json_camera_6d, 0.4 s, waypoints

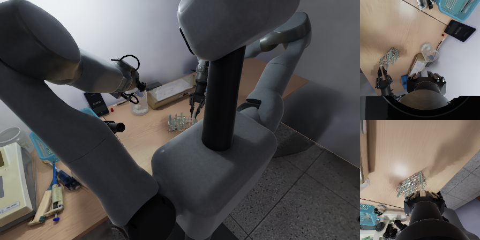R 71 -17 955, -21 94 27, 91 29 -30, 22. L -177 -163 878, 11 -5 99, -84 -54 6, 28. Camera 733, 0 -73 -69
{"right": {"position": [0.071, -0.017, 0.955], "rotation": [0.358, -0.183, 0.916, 0.910, 0.289, -0.298], "gripper": 0.022}, "left": {"position": [-0.177, -0.163, 0.878], "rotation": [-0.535, 0.839, 0.099, -0.838, -0.542, 0.064], "gripper": 0.028}}

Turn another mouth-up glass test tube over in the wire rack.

{"right": {"position": [0.072, -0.001, 0.966], "rotation": [0.359, -0.176, 0.917, 0.910, 0.286, -0.301], "gripper": 0.000}, "left": {"position": [-0.177, -0.163, 0.878], "rotation": [-0.535, 0.839, 0.100, -0.838, -0.542, 0.065], "gripper": 0.028}}
